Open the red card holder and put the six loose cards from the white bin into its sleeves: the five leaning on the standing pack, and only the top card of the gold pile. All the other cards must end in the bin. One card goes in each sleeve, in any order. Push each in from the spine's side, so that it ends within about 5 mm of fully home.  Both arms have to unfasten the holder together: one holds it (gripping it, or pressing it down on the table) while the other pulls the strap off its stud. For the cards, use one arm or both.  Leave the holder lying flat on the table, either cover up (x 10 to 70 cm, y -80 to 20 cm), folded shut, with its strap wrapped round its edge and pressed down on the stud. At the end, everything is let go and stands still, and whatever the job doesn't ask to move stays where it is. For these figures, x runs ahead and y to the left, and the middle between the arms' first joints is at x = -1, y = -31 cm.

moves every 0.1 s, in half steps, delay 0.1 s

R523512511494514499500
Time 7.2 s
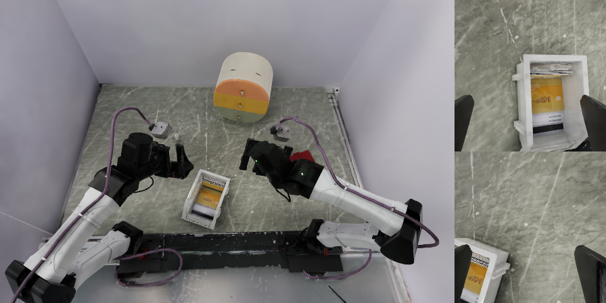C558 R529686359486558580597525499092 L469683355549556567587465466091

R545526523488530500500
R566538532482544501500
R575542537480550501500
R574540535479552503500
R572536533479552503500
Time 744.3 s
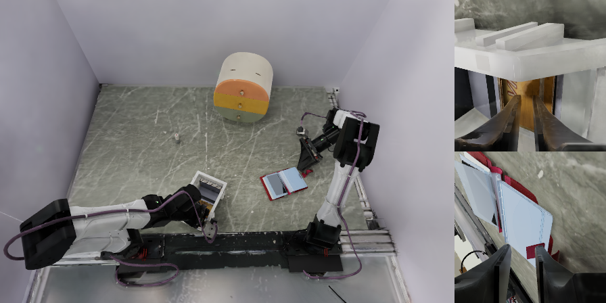C558 R578726371426561471557579522024 L485729330556579524463549421009

L515484520509494493500
L514486518507496493500
L512488516505496495500
L510490514505498495500
L507494509
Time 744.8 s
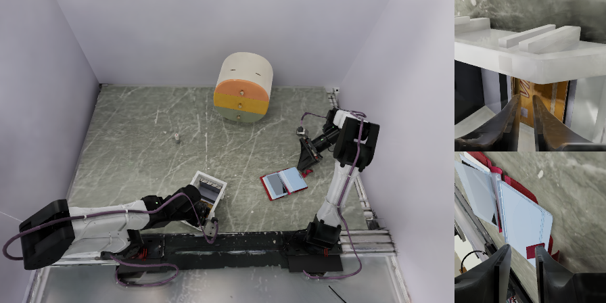C558 R578726371426561471557579522024 L486728332558577528466553423009

L505496507
L501498504
hold
hold
hold
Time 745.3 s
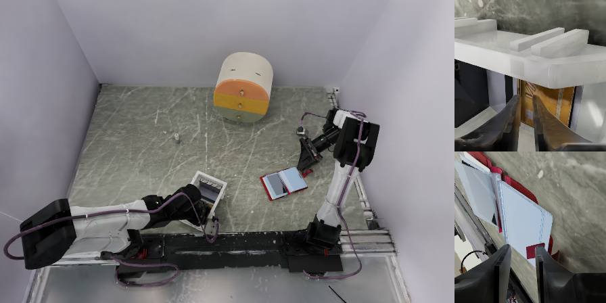C558 R578726371426561471557579522024 L487727333559576529467555423009

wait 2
L505498507496500501500
L506500513493500503500
L510500516492502503500
L513502510494504501500
L514506504496508499500
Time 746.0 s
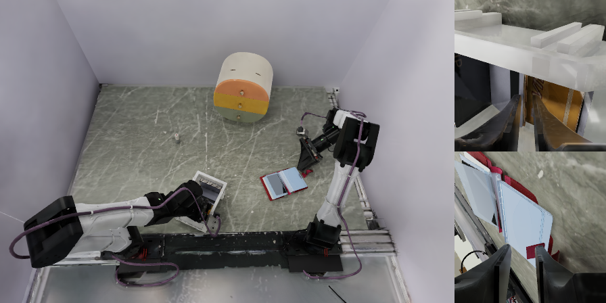C558 R578726371426561471557579522024 L487728336556577529469552421009

L512506498496508499500
L512502500498506498500
L512502500499506496500
L512502498498506498500
L510500497498506498500
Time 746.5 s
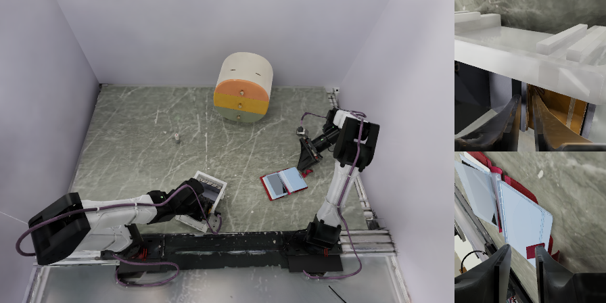C558 R578726371426561471557579522024 L488729337556578528468552421009

L509500493498506498500
L507500493
L505500493
L505500493
L505500493
L503500494
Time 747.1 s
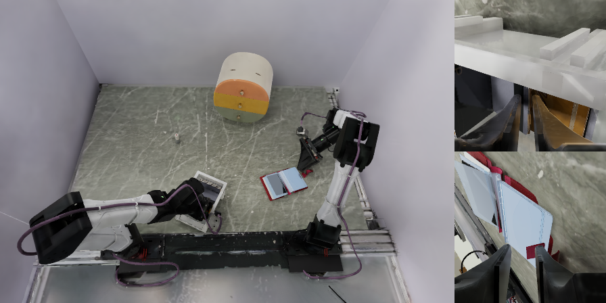C558 R578726371426561471557579522024 L488729337557577527467552421009

L503500496
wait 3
L498500498
L499500496
L497500493
L495500491
L495500489
L494500489
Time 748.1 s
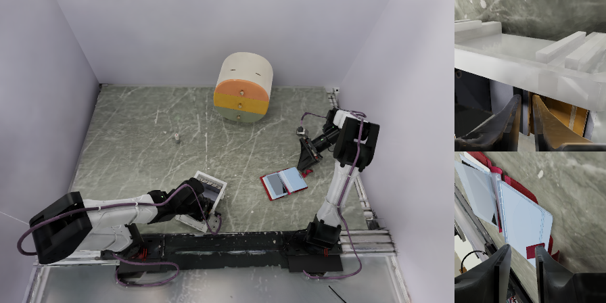C558 R578726371426561471557579522024 L489729336558577526467552421009

L492502489
L492504489
L489506490
L487508490
L487508492
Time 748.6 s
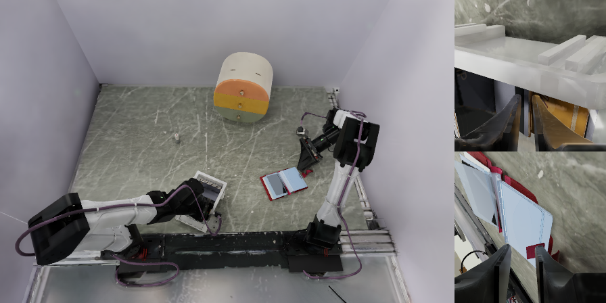C558 R578726371426561471557579522024 L489728336559576526466553422009

L487508492
L487510492497496504500
L489510494497496504500
L490508499
L494504501
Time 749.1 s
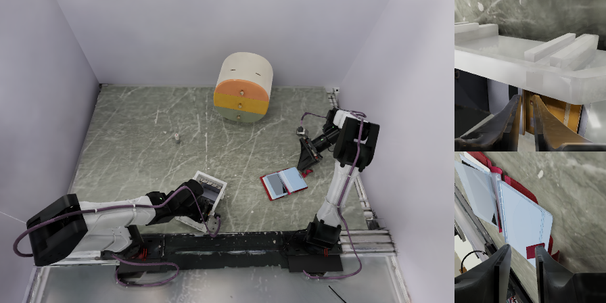C558 R578726371426561471557579522024 L488729335559577525466552421009

L495502503
L498502502
hold
hold
hold
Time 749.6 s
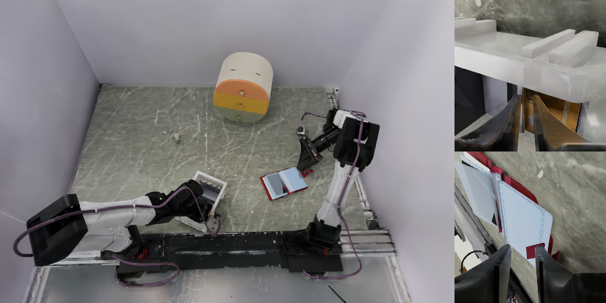C558 R578726371426561471557579522024 L488729335558577526467551421009

L498496500497500504500
L496492497495498507500
L498492500493498509500
L500490502491498509500
L503490505491498507507
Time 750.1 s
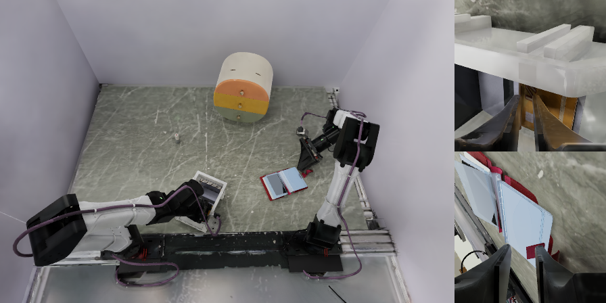C558 R578726371426561471557579522024 L486729334554580525466548419009

L509488507491500507507
L513492510489500505505
L514498514487500504500
L514498512490500501500
L514500512492502499500
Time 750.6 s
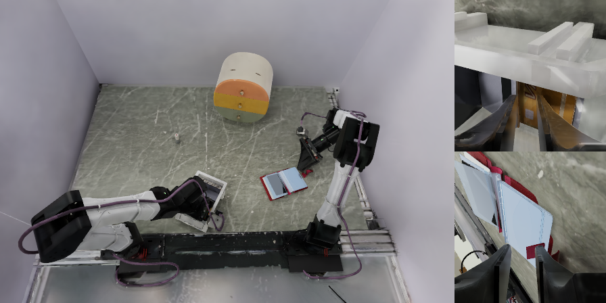C558 R578726371426561471557579522024 L486729335551583522465543417016

L513502510494504499500
L511500510494504499500
L509502507
L507502505
L508502503
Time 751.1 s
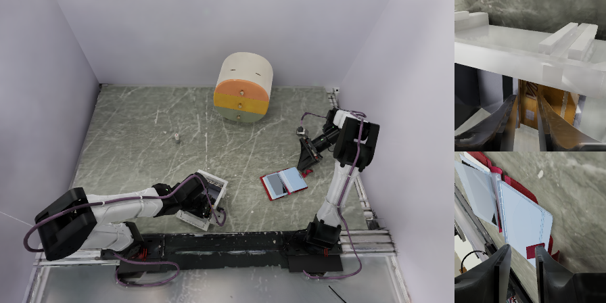C558 R578726371426561471557579522024 L487729336551584520466541416016

L508500503
L508502503
L508502503
L504502501
L502500498
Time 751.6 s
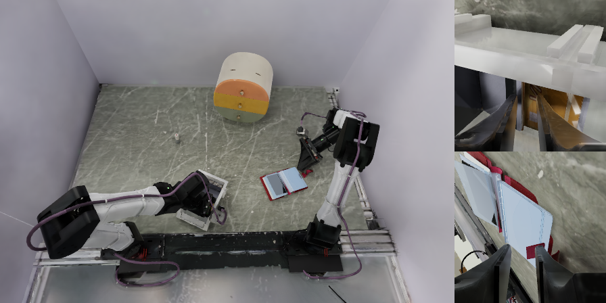C558 R578726371426561471557579522024 L488729337551584519465541416016

hold
hold
hold
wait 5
L502500502
L503500507
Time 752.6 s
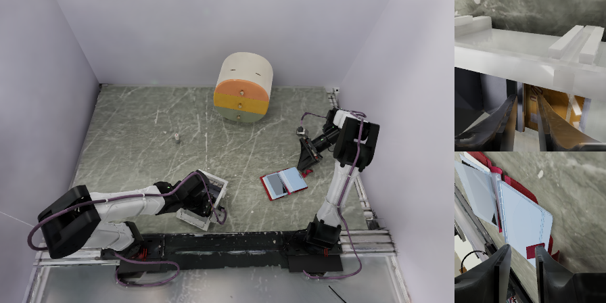C558 R578726371426561471557579522024 L488729337551584519464541416016

L505500511
L506500515
L504500515
L502500516
L500498514506498501500
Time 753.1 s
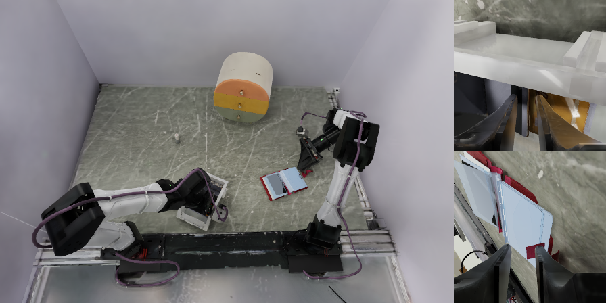C558 R578726371426561471557579522024 L490729338552584517464539415016

L498496514510498499500
L498494514514498498500
L498492514517498496500
L498490514521498495500
L498488516525496494500
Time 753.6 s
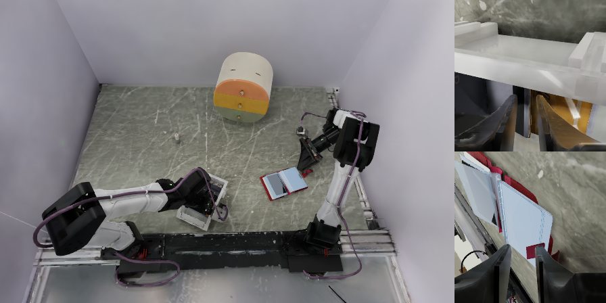C558 R578726371426561471557579522024 L490729338553583517464540416016

L497486518527496494500
L499484518529496492500
L499484520525496494500
L499484520521496495500
L499484520517494494500
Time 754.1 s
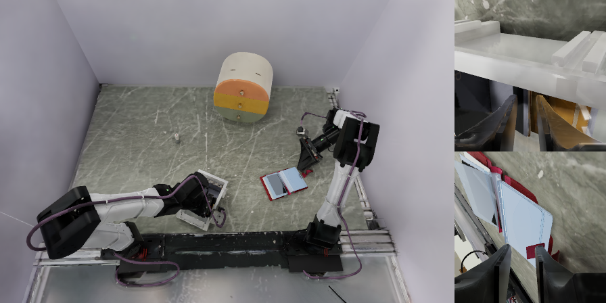C558 R578726371426561471557579522024 L489729338554581522465546419016

L501484518515496494500
L501484518515496494500
L504484517513496496500
L504488513511498495500
L505492509507498497500
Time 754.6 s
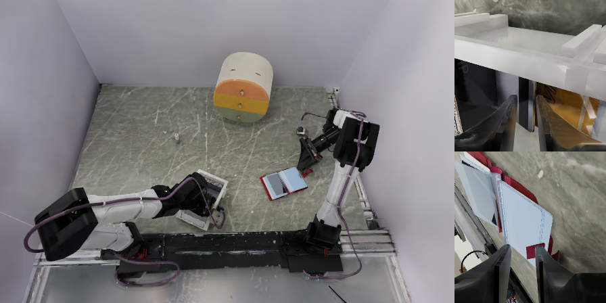C558 R578726371426561471557579522024 L489728340554579527466550420016

L503494507
L504496503
hold
hold
hold
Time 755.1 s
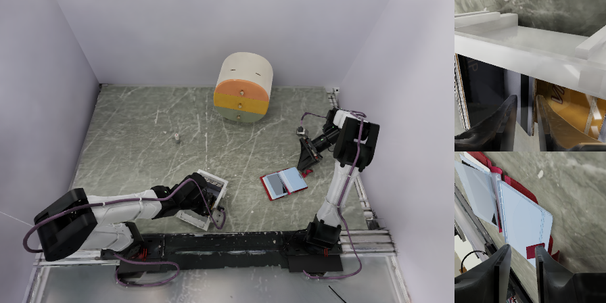C558 R578726371426561471557579522024 L489727341555578530468553422016

hold
L500496500504500499500
L501492504511500495500
L501488508517500492500
L500488512521500493500
L502486516521500493500
L505482521519500493500
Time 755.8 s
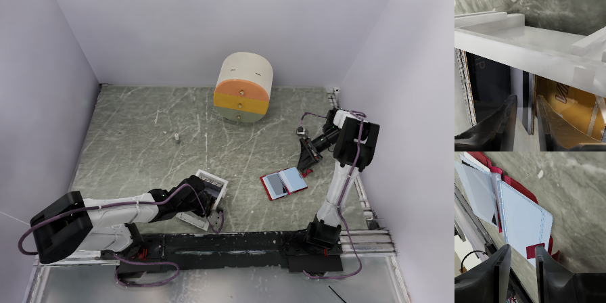C558 R578726371426561471557579522024 L490726342558573536469560427016

L505482523515498494500
L507482523513498496500
L504488517508498497500
L503492510
L501496508
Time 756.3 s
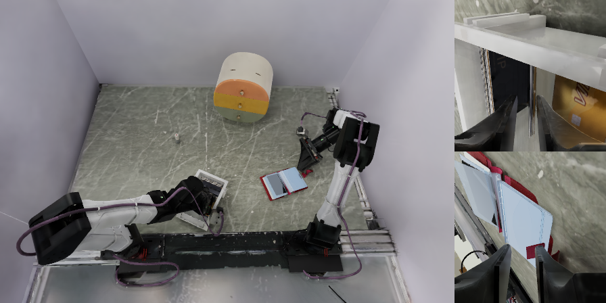C558 R578726371426561471557579522024 L491723344560569540471566431016

L499498506
L499498506
L499500506
L499500504
L497500504
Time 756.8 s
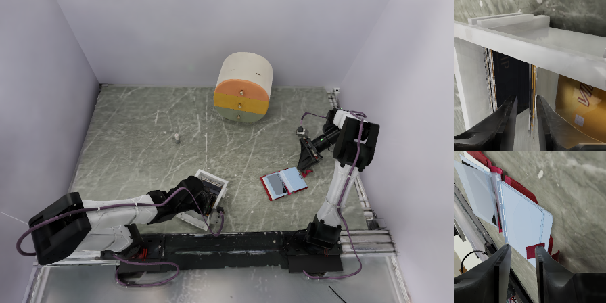C558 R578726371426561471557579522024 L491723344561568541471567432016

L497502504
L498502502
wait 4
L496504497
L497504493
L495504489
L494504485
L493506481
L493504481
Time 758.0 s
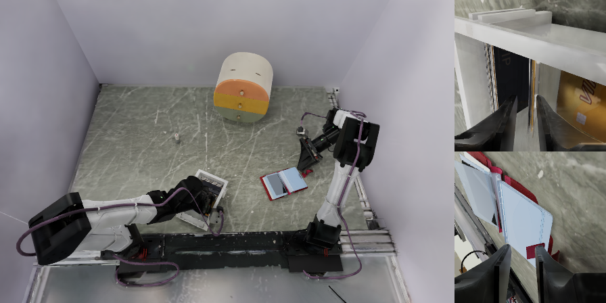C558 R578726371426561471557579522024 L490723345560568542471567432016

L495504481
L496504485
L496504487
L498504488
L498506488
L498506488
L496506487
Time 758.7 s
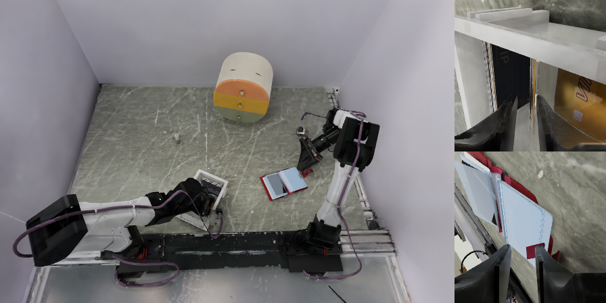C558 R578726371426561471557579522024 L490722344560567543471568433016

L495506491
L497504495
L496504497
L498504498
hold
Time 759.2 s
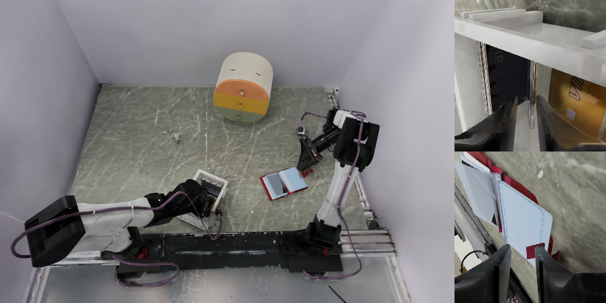C558 R578726371426561471557579522024 L490723342560568542472567431016

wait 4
L498500498502500500500
L499500496504500499500
L497500495
L499496496505500497500
L504490501507500493500
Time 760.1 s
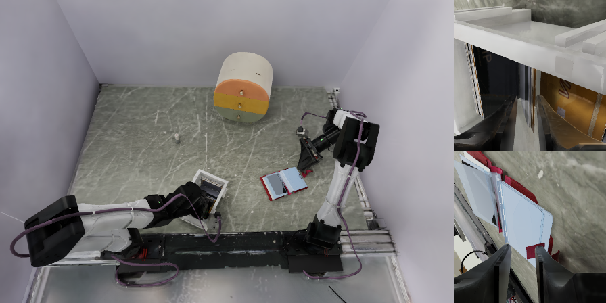C558 R578726371426561471557579522024 L489725341559569541470567432016

L506488503507500493500
L505488505505500495500
L509484507505498493500
L511484508505500493500
L511484508505500493500
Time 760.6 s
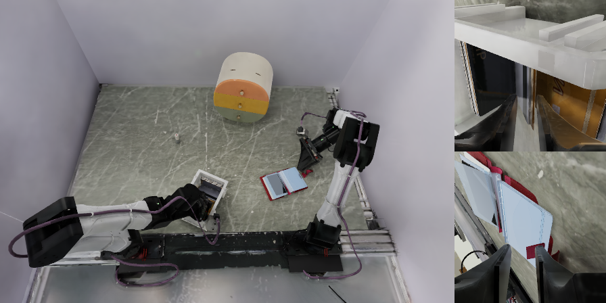C558 R578726371426561471557579522024 L488725340559569542470567432016

L509486505505500493500
L507488505503500494500
L504492503
hold
hold
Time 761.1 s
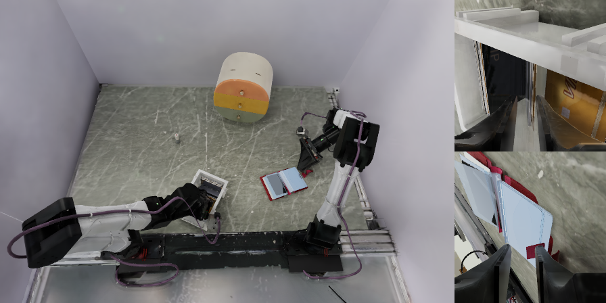C558 R578726371426561471557579522024 L489723341561566544472570434016

hold
L504502503
L505502507
L509502509498500502500
L510502512
L509502509495502503493
L511496508498502500493
